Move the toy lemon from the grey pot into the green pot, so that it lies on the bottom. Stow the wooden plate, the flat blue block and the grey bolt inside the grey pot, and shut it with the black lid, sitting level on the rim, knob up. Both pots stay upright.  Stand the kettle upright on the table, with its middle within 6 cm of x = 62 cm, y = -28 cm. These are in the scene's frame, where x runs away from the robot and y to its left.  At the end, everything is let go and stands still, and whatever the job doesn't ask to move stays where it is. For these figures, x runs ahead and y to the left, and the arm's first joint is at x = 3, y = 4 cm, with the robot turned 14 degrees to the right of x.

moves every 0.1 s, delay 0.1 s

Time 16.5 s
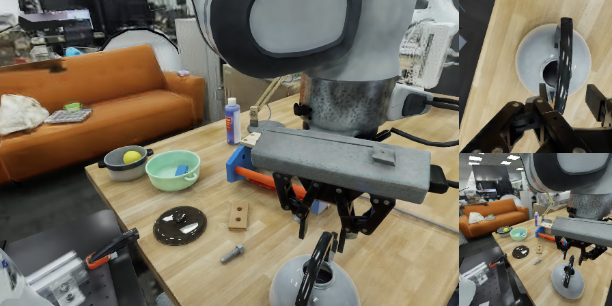C529 R530574319499600499413500549046e441433305

hold
hold
hold
hold
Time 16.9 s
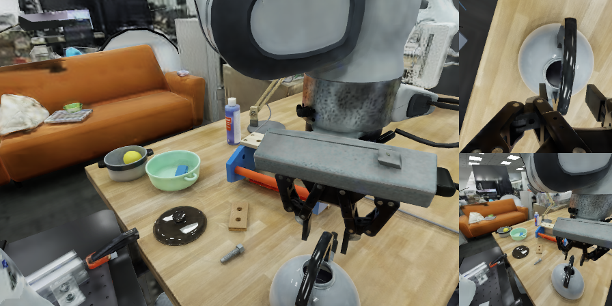C529 R531574318500600500413500549046e441433305

R499507502500504500500
R498512503500506500500
R497516503500508500500
R497514503499507500500
R496513504499506500500
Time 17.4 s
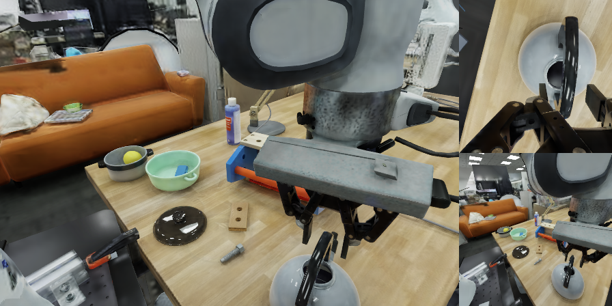C529 R531576318500600500415500552046e443434306

R496511505499504500500
R496511506500503500500
R496511506500503500500
R496511505
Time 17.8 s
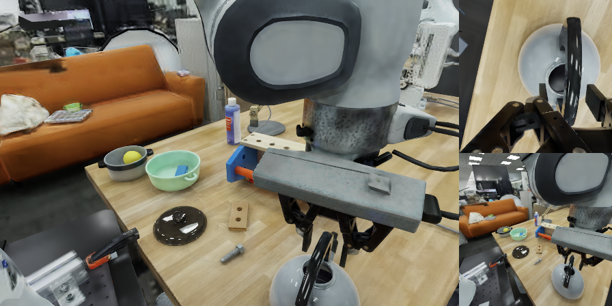C529 R531580318500600500416500554046e446435308

R495511505
R495507504
R495504504
R496502505
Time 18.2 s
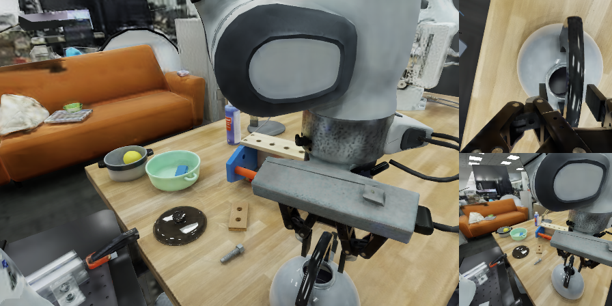C529 R531582318500600500416500555046e448436309

R496501505
R496500505
R496500504
R496500503
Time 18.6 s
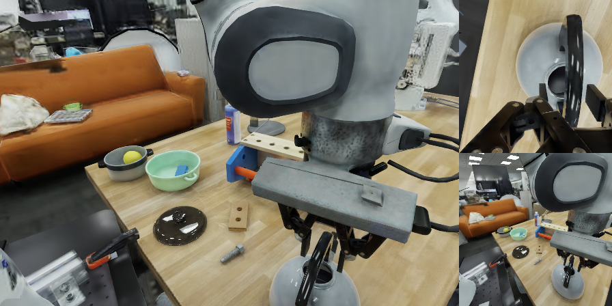C529 R531583319500600500416500555046e448436309

R497500502
R497499501
R498499501
hold
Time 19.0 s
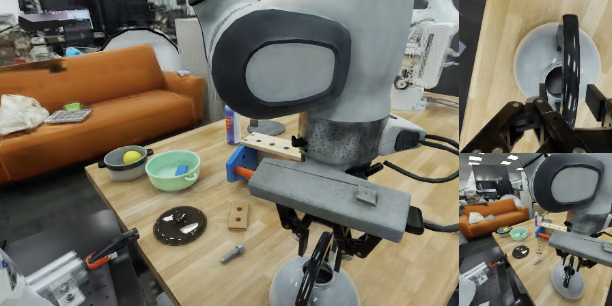C529 R530583319500600500417500555046e448436309

R499498500
R500498500
R500498500
R500498500
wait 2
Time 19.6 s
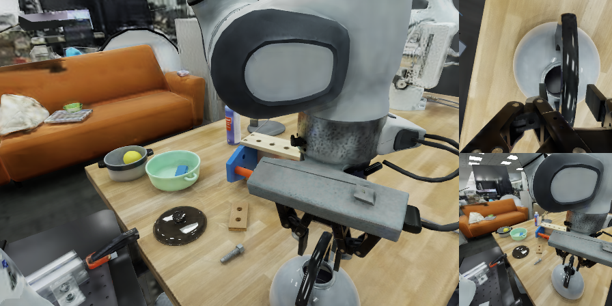C529 R530583320500600500417500556046e448436309

hold
hold
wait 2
R500500499500500500460
R500500499500500500460
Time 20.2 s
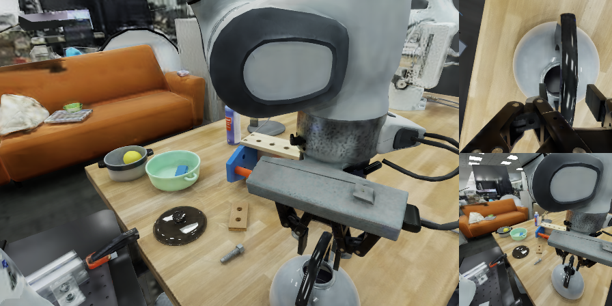C529 R530583320500600500417500556045e447436309

R500500499500500500460
R500500499500500500467
R500499499500500500477
R500499499500500500486
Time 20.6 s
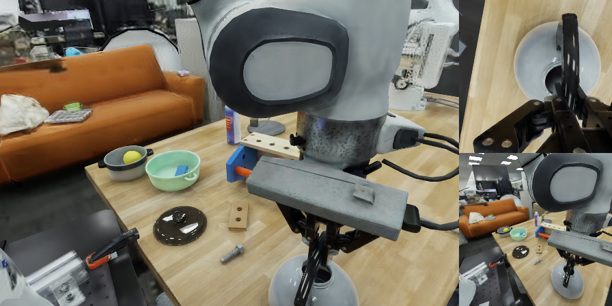C529 R530583320500600500417500556015e447436309

R500499499500500500486
R500499499500500500486
R500483499
R500467500
R499452500
R499442501
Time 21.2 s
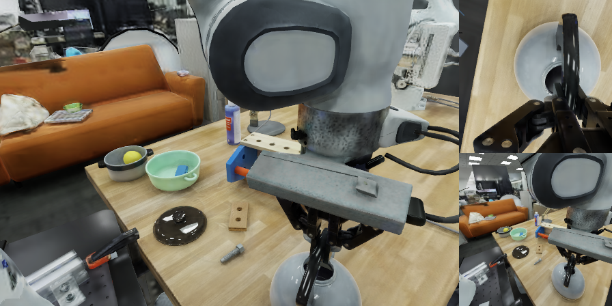C529 R530579319501600500417501556015e445435307

R499454501
R499470500
R500486499
R500497498
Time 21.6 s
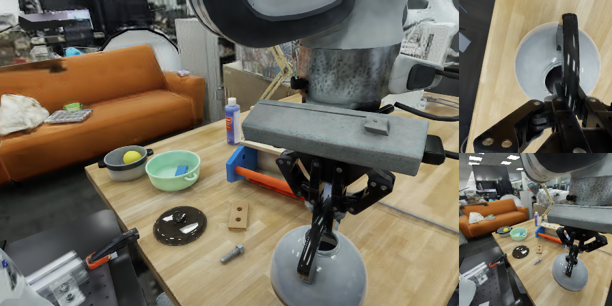C529 R530566320502600502417501556015e435432302

R500501498498500502490
R500501498
R501501499
R503501499
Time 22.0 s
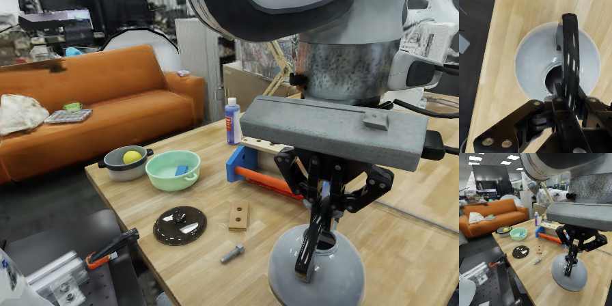C529 R529566320501600501417500556015e434432301

R504500500
R504500500
R504500500
R503501500
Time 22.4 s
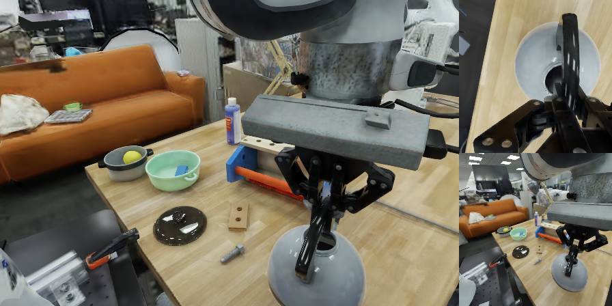C529 R529566319500600500417500556015e434432302

R501501500
hold
hold
hold
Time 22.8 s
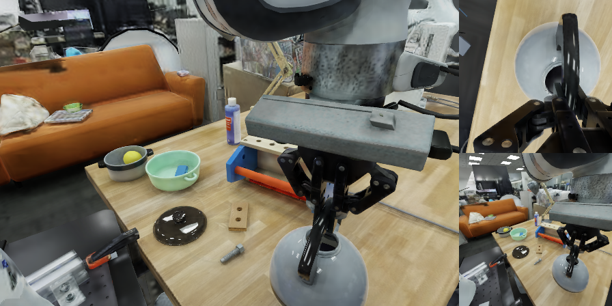C529 R530566319500600500417500556015e436432302

hold
R512501509
R525503516
R534505522
R540509527
R543511529
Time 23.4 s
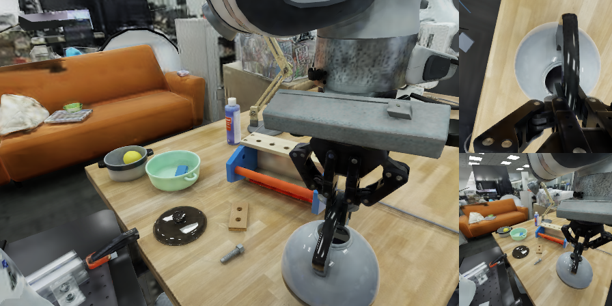C529 R536566322501600499417501555015e440433305

R543512528
R544512528
R545512528
R543511527
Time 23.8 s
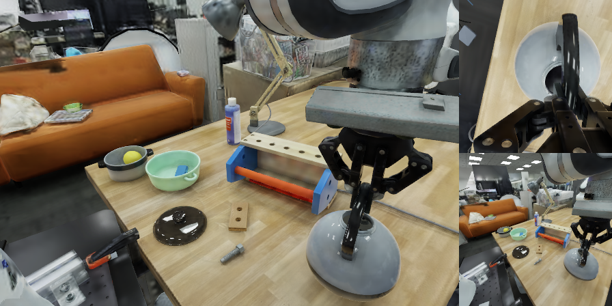C529 R548568330501600499417502556015e450437312

R544511527
R545511528
R544510527
R544510527
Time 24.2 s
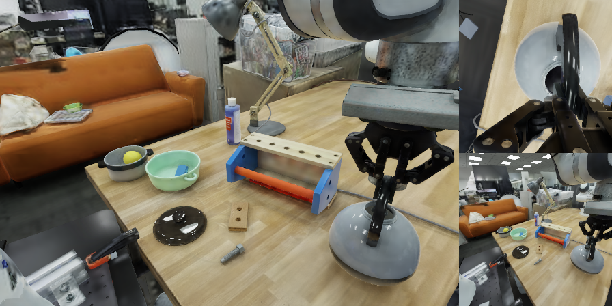C529 R560570337501600499417502555015e459443318

R545511527
R544511526
R540515523
R534518519
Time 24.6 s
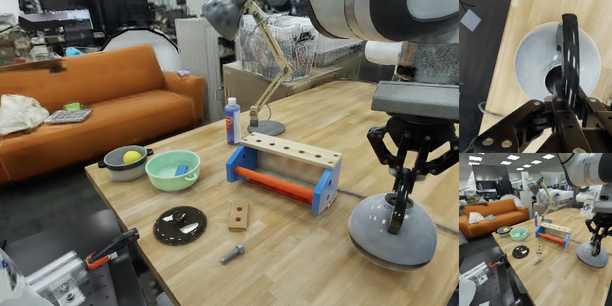C529 R571572344501600498416502555015e468450323

R527519515
R522518511
R515517508502501501490
R510515505503501501490
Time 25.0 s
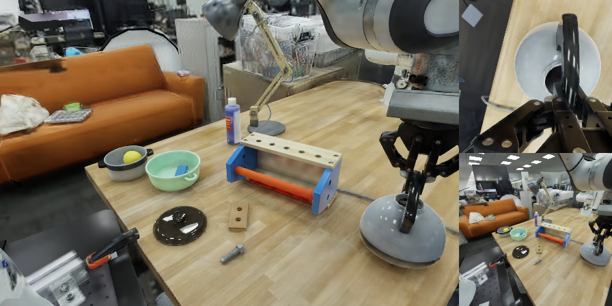C529 R579577348501600497416502555015e474457326

R506513504503501501490
R504512503503501501490
R503511502503501501490
R503511502503501500490
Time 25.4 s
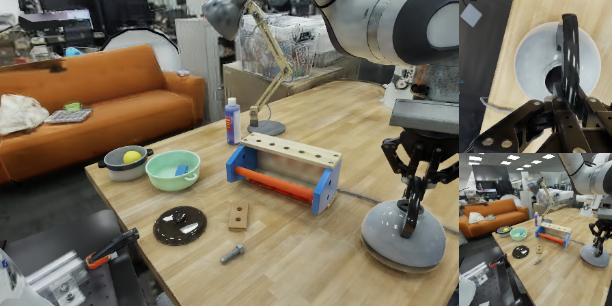C529 R580580349500600497416502555015e477459327

R503510502503501500490
R503507503503501500490
R504505503503501499490
R504503503503501499490
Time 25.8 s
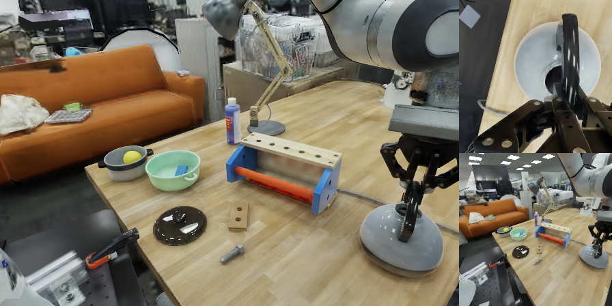C529 R580582349499600497416501555015e477461327

R504503502503501499490
R504503502503501499490
R504503502503501499490
R504503502503501499490
R503502501
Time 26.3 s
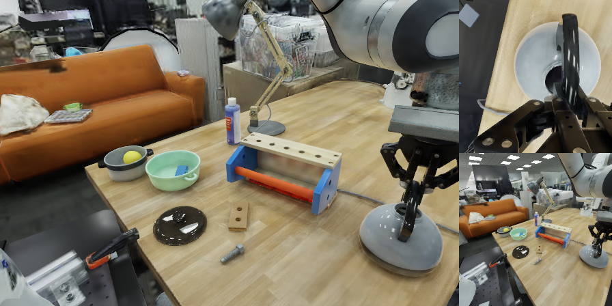C529 R580583349499600498417500556015e478461327

R502501500
hold
hold
hold
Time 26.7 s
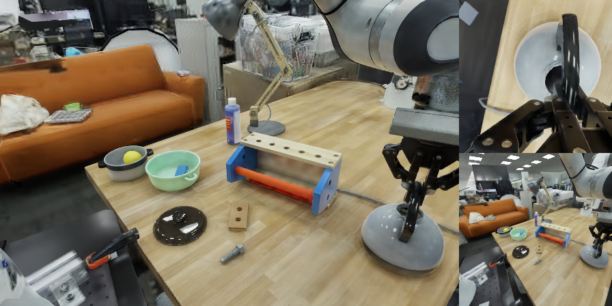C529 R581583349500600500418500557015e478461326

hold
hold
hold
R499500500500499500540
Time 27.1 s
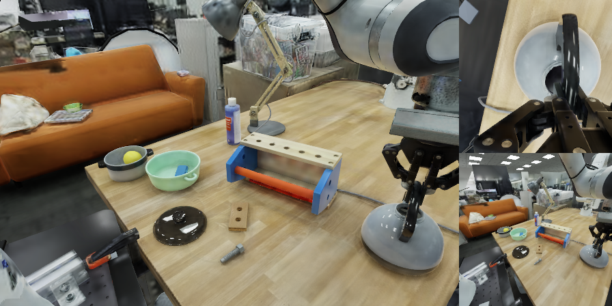C529 R581583350500600500417500556015e478461326

R499500500500500500540
R499500500500500500539
R499500499500500500529
R499484499500500500520
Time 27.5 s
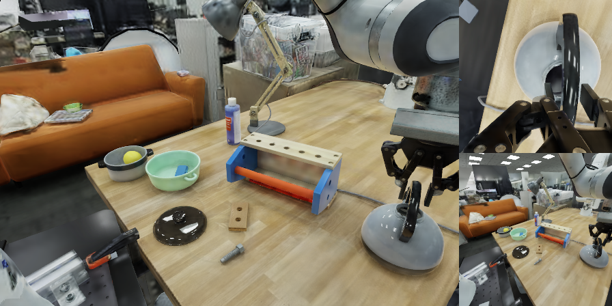C529 R581583350500600500417500556040e478461326

R498469500500500500510
R486464506501499500500
R471463511
R462470512500498502500
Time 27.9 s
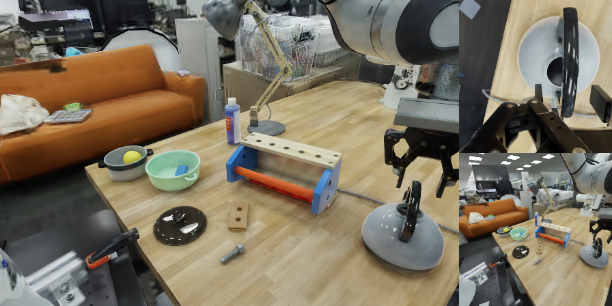C529 R582577351502600502417501555055e476459326

R450481514500497503500
R444489515501497502500
R441494515501497502500
R453496510
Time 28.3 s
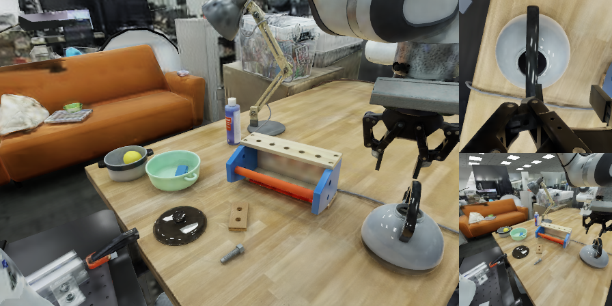C529 R572572357501600504415499552054e470452325

R454497511501499500514
R454497512501499499514
R449498515501499499511
R457498512
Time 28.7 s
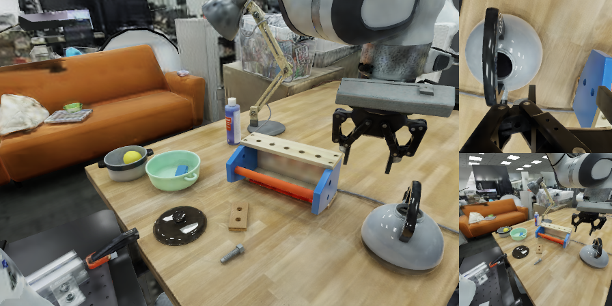C529 R561573362500600506413498548068e464448324

R456498513501501499500
R455498513501501499500
R451500515502501499500
R459499512
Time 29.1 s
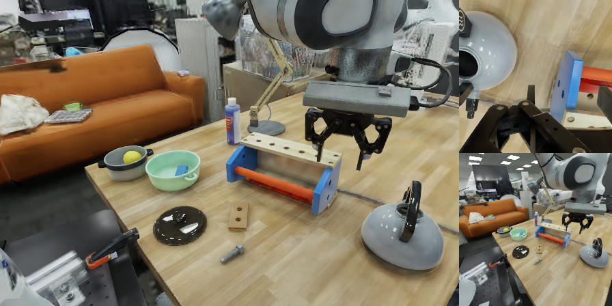C529 R550574367501600507411497546069e459444324

R457499513502501499500
R456499513
R451500516502501499500
R460499512
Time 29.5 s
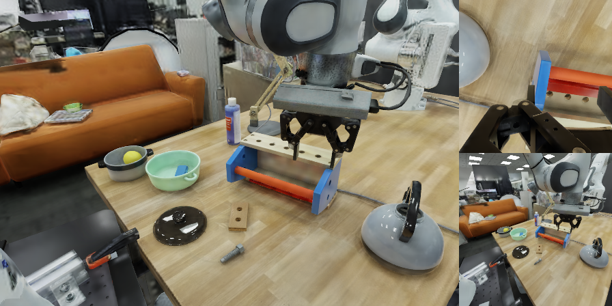C529 R540575373501600509410497544069e454442323

R458499513502501499500
R457499513502501499500
R453500516502500499500
R461498512
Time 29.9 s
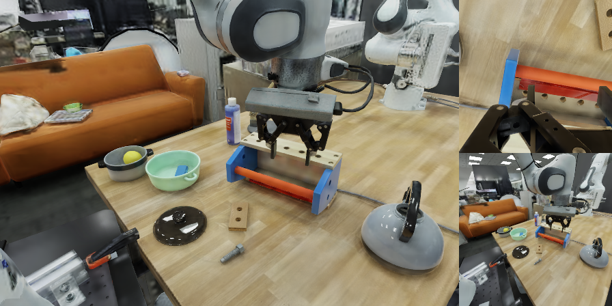C529 R529577378502599511409497541069e450440323

R459498513502501499500
R458499513502501499500
R454500516503500499500
R462499512
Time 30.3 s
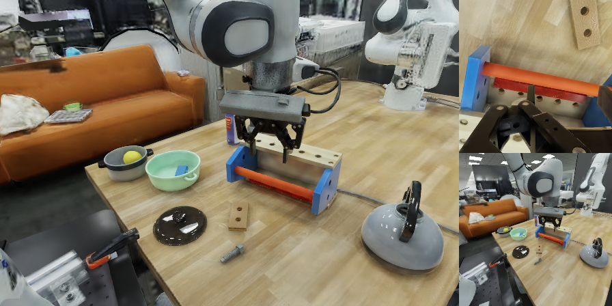C529 R519578383502599513408497539069e446438323

R460499513
R459499513502501499500
R455500516502501499500
R462499512
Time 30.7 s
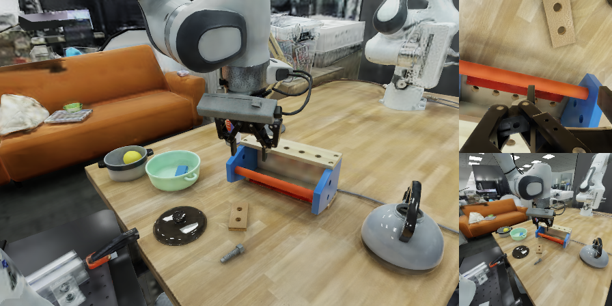C529 R508579389502599515407497537069e442437323

R461500513502501499500
R460500514502500499500
R455500516503500499500
R463499512
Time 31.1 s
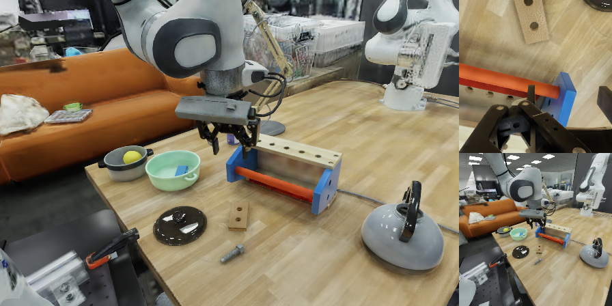C529 R497581394503598518406497534069e439436324

R461499512502501500500
R461499513502501499500
R456500516502500499500
R463500513
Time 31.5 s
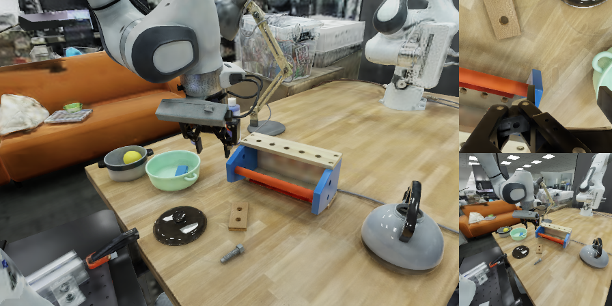C529 R487582399503598520405497532069e437436325

R461500513502501500500
R461501514502501499500
R457502516503500499500
R464501513
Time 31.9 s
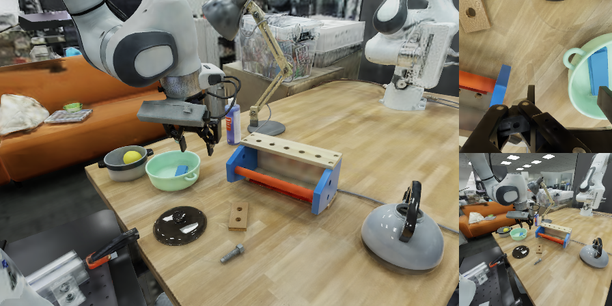C529 R476583405504597522404497529069e434436326

R463503513
R462504515502501500500
R458505518502500499500
R465506514
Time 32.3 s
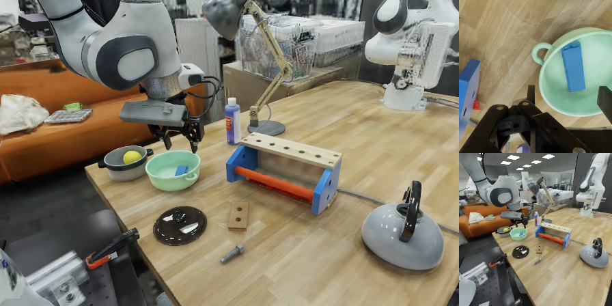C529 R466583410504597525404497528069e432436328

R463507515501499499500
R463508515
R460509518501499499500
R468508514
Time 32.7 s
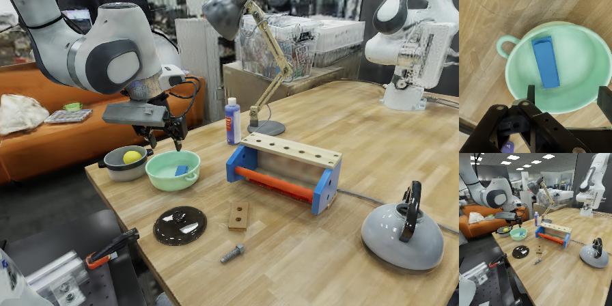C529 R455585415504596526403498525069e430437331

R467509516502500499500
R466510518
R461511521502500499500
R468510518
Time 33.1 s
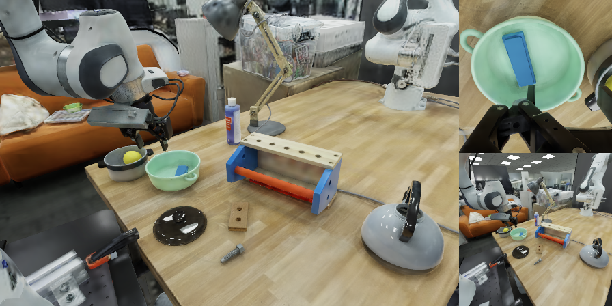C529 R444586419505596528403498523069e427438334

R467511520501499499500
R467512521502499499500
R465513523
R470512519
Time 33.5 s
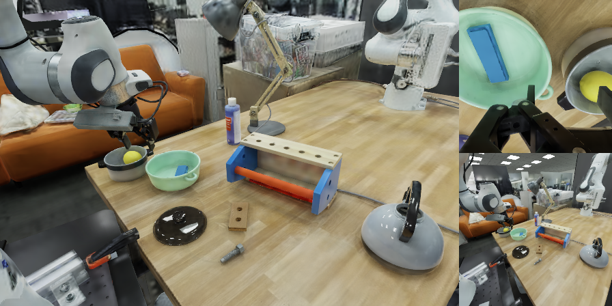C529 R434588424505595531402499520069e422440339

R473512518501500499500
R479511516
R481511515501500499500
R483510514
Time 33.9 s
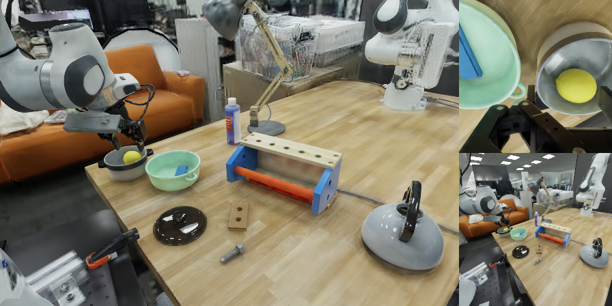C529 R426590428505595532402499518069e417442343

R486509512
R489507511501502499500
R490506509
R490506508
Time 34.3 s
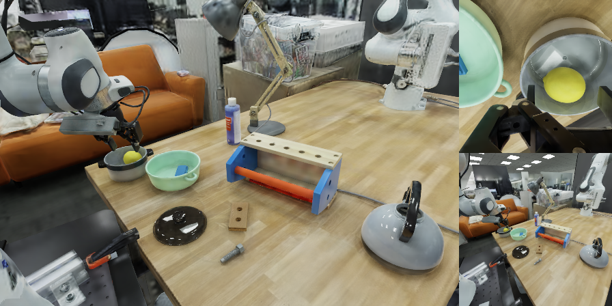C529 R421592431505594533401499517069e414444345

R490506508500501500500
R491506508
R494505507
R495504505
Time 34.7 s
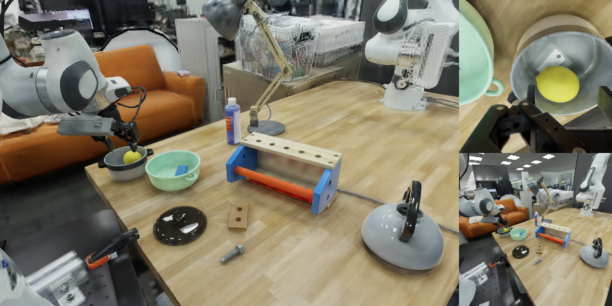C529 R419593433505594533401500516069e412445346

R495504504
R495503503
R496503503
R496503503
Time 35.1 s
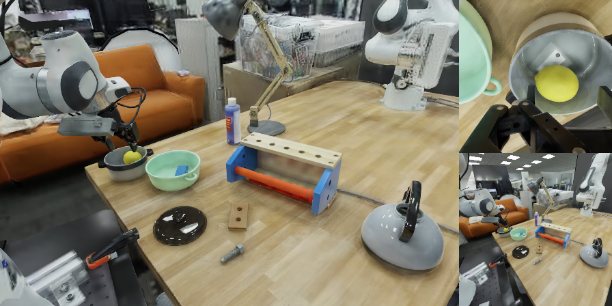C529 R419593433505594534401500516069e412446347

R497503502
R499503502
hold
hold
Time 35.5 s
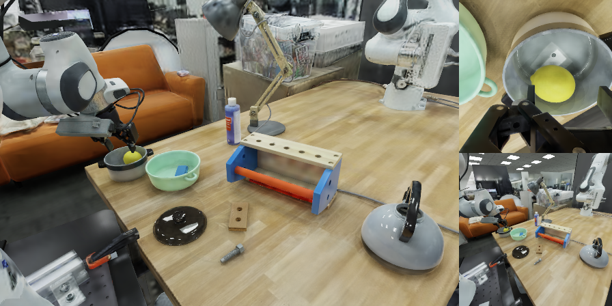C529 R417594434505594533402499517069e411446348

hold
hold
hold
R499499498
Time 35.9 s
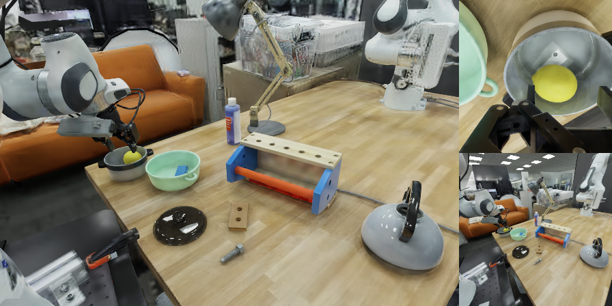C529 R418594434506594533402500518069e411447348

R499499498
R499499498
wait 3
R503509504500501500500
R505518508
R507524511
R507526514
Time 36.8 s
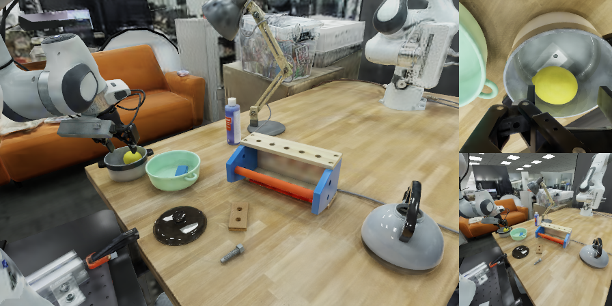C529 R418596434506594533402500518069e411448349

R505521514
R503518514
R501516513
R500515512
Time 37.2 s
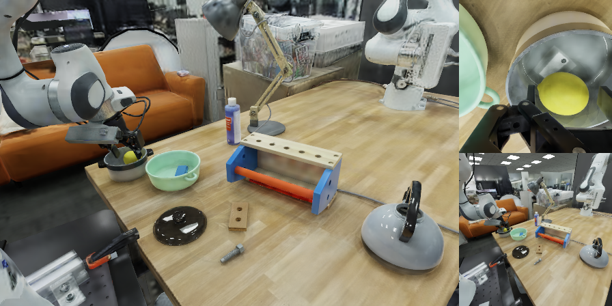C529 R420601436507595531402501519069e411452354

R500514511
R500514510
R500513510
R500513510
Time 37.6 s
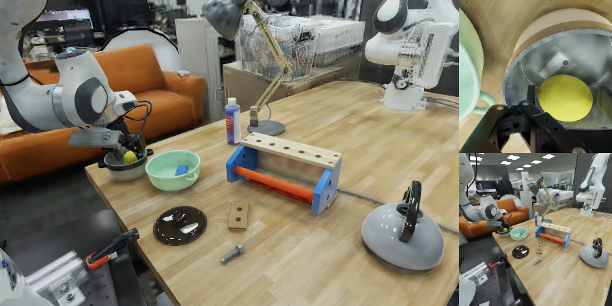C529 R420605437507595531402501518069e411454357

R500511509
R500508508
R500505507
R499504506
